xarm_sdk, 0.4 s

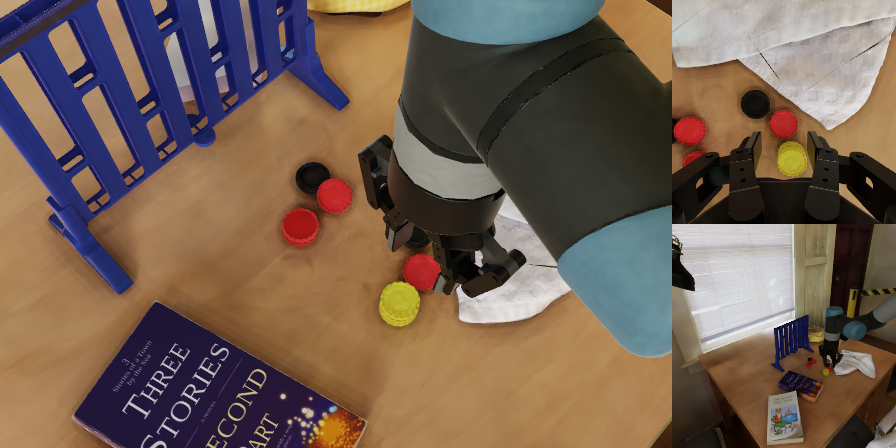R 538 24 49, 0 1 -100, -100 -6 0, 42. Camera 414 219 536, 35 -29 -89, -63 -77 1
arm.set_servo_cartesian([537.7, 24.4, 49.0, 180.0, 0.5, -86.5])
arm.set_gripper_position(423)

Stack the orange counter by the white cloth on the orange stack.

arm.set_servo_cartesian([539.1, 24.1, 37.4, 180.1, 0.6, -86.5])
arm.set_gripper_position(425)
